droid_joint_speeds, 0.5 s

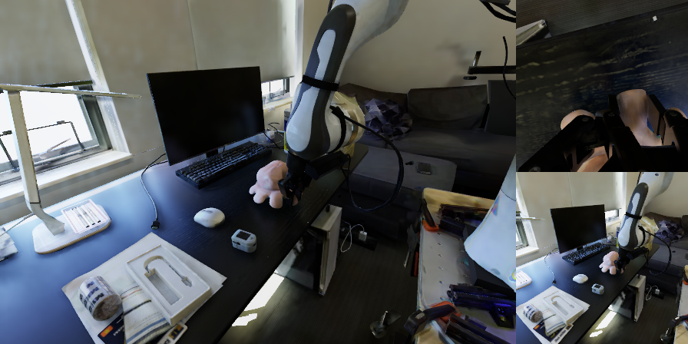R joints 12 22 -10 -147 26 178 -4, 467 -33 39, 14 -5 -99, 29 96 0, 32. Camera 212 533 435, 50 -74 -44, -84 -54 -5

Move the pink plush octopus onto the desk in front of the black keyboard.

[-0.09, 0.09, 0.10, 0.02, -0.01, 0.08, -0.01, 1.00]
